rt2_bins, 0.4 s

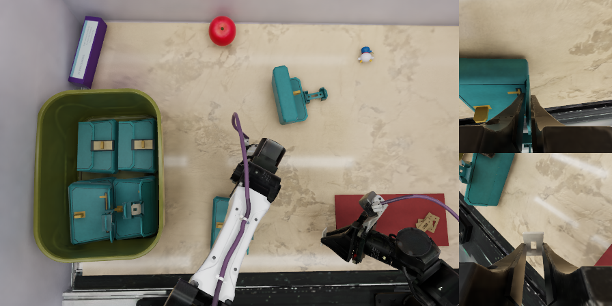R 191 -70 95, 35 73 -59, 39 -68 -62, 22. L 266 117 63, -9 -8 -99, -7 -99 9, 3. Camera 307 199 870, 12 -4 -99, -1 -100 4

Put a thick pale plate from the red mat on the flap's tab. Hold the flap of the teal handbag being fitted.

0 130 148 133 132 83 161 255 128 128 128 128 128 128 255
